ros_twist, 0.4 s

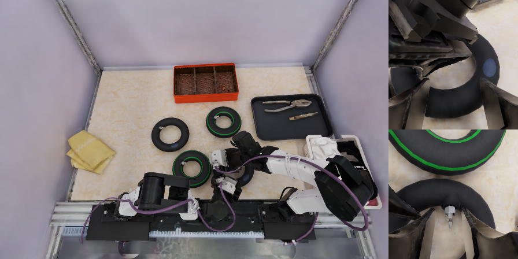R 185 -71 50, 9 69 -72, 97 11 23, 34. L 126 -100 54, 88 -47 -10, -47 -88 2, 65. Camera -160 10 979, 48 4 -88, 1 -100 -4

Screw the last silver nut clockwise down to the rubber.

right_twist: {linear: {x: 0.001, y: 0.000, z: 0.001}, angular: {x: 0.00, y: -0.01, z: 0.00}}
right_gripper: {position: 0.034}
left_twist: {linear: {x: 0.000, y: 0.000, z: 0.000}, angular: {x: 0.00, y: 0.00, z: 0.00}}
left_gripper: {position: 0.065}
